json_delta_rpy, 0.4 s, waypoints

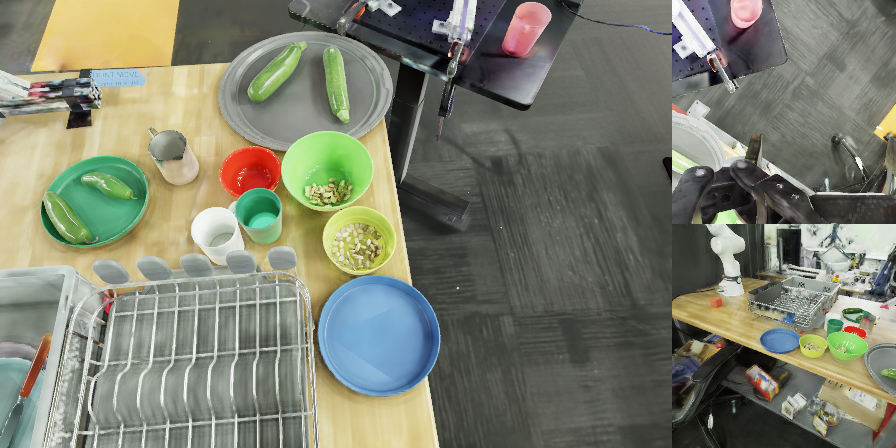R 250 201 484, -14 24 -96, 30 93 20, 88. Camera 912 284 706, -38 -23 -89, -51 86 0

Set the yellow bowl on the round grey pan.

{"arm": {"position": {"x": 42.1, "y": -2.4, "z": -33.9}, "rotation": {"roll": -3.8, "pitch": 1.9, "yaw": 9.1}, "grip": 0.52}}
